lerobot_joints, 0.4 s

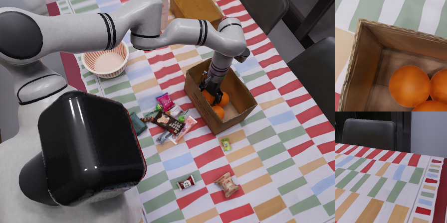R joints -3 111 -33 -76 -111 -89 99, 335 -401 150, 74 35 -57, 41 -91 -2, 62. L joints -64 -102 110 31 124 80 -218, 424 203 71, 1 -1 -100, 35 -94 1, 59. Camera 130 -93 829, 15 36 -92, 92 -38 0
{"right_j1.pos": -2.8, "right_j2.pos": 111.3, "right_j3.pos": -32.9, "right_j4.pos": -75.8, "right_j5.pos": -110.8, "right_j6.pos": -89.3, "right_j7.pos": 98.7, "right_grip.pos": 100, "left_j1.pos": -64.3, "left_j2.pos": -101.5, "left_j3.pos": 109.9, "left_j4.pos": 30.8, "left_j5.pos": 124.2, "left_j6.pos": 79.6, "left_j7.pos": -217.6, "left_grip.pos": 96}

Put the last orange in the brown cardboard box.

{"right_j1.pos": -2.8, "right_j2.pos": 111.3, "right_j3.pos": -32.9, "right_j4.pos": -75.8, "right_j5.pos": -110.8, "right_j6.pos": -89.3, "right_j7.pos": 98.7, "right_grip.pos": 100, "left_j1.pos": -64.4, "left_j2.pos": -101.6, "left_j3.pos": 110.2, "left_j4.pos": 30.4, "left_j5.pos": 124.4, "left_j6.pos": 79.2, "left_j7.pos": -217.5, "left_grip.pos": 37}
